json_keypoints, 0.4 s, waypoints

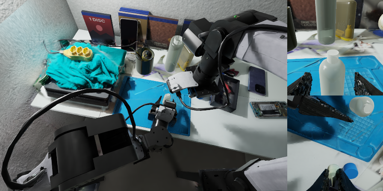R 272 -185 132, 0 -1 -100, 98 18 0, 13. L 289 -112 45, 94 -34 -4, -34 -94 0, 49. Camera 48 -1 549, 47 -3 -88, -4 -100 2
{"right": {"points": [271.8, -183.4, 251.9, 255.4, -188.0, 132.0, 288.1, -182.2, 131.9]}, "left": {"points": [176.2, -71.1, 50.3, 277.4, -144.0, 45.3, 300.6, -79.4, 45.0]}}

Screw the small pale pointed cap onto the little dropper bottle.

{"right": {"points": [271.7, -183.5, 251.9, 261.9, -186.9, 131.9, 281.6, -183.3, 131.9]}, "left": {"points": [176.3, -71.3, 47.8, 281.0, -134.1, 40.4, 297.0, -89.5, 41.1]}}
